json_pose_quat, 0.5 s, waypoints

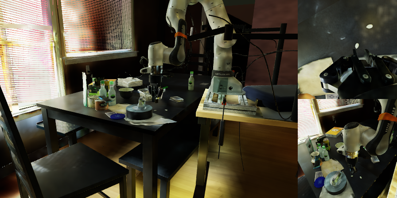R 375 229 67, 0 0 -100, -81 59 0, 25. Camera 9 1421 427, 31 -91 -27, -95 -32 0
{"arm": {"position": [0.375, 0.229, 0.067], "rotation": [0.002, 0.453, -0.891, 0.000], "gripper": 0.025}}

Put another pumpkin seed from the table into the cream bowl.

{"arm": {"position": [0.373, 0.227, 0.015]}}
